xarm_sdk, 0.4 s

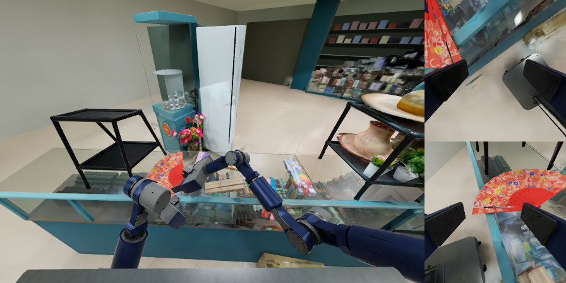R 547 146 116, 20 71 -67, 94 -33 -7, 86. L 415 150 78, 27 -11 -96, -61 -79 -8, 86. Base. Camera 111 0 658, 82 0 -58, -1 -100 0
right.set_servo_cartesian([547.1, 145.9, 116.0, -173.9, -47.6, 66.2])
right.set_gripper_position(850)
left.set_servo_cartesian([414.8, 149.8, 78.3, -175.0, -16.3, -39.3])
left.set_gripper_position(850)
base.move(0.0, 0.0, 0.0)

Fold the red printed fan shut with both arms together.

right.set_servo_cartesian([547.1, 146.0, 116.1, -173.9, -47.7, 66.1])
left.set_servo_cartesian([414.8, 149.9, 78.3, -175.0, -16.2, -39.2])
base.move(20.3, 1.0, 0.0)
